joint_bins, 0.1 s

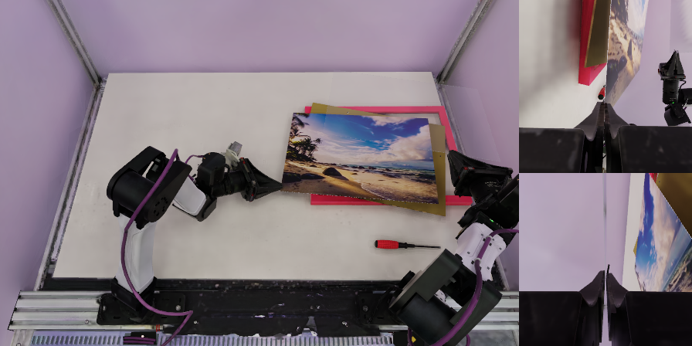R joints -47 61 27 15 -41 79, 303 -425 215, 97 -7 -25, -25 3 -97, 1. L joints -30 119 39 60 36 -80, 309 -16 68, 38 -89 -27, 14 -23 96, 1. Camera -178 16 968, 50 1 -86, 0 -100 -1

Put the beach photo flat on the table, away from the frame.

128 128 128 128 128 128 0 128 128 128 128 128 128 0
